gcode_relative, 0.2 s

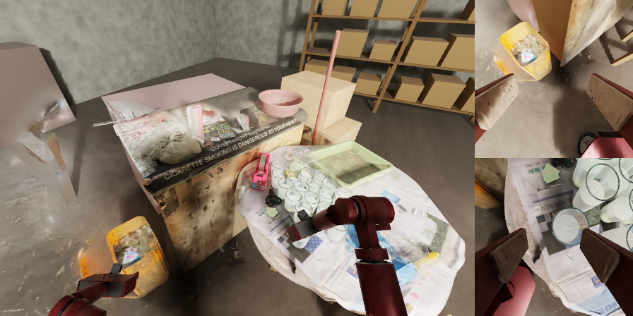R 619 -224 140, 41 5 -91, 35 -93 10, 55. L 545 401 -39, 59 1 -80, -1 -100 -1, 74. Base. Camera 220 -1 762, 79 0 -62, 0 -100 1

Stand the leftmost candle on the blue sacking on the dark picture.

T1 G91 G1 X-13.6 Y-1.8 Z29.6 A0.0 B0.0 C0.0 S73.9
T2 G91 G1 X0.0 Y0.0 Z0.0 A0.0 B0.0 C0.0 S72.9
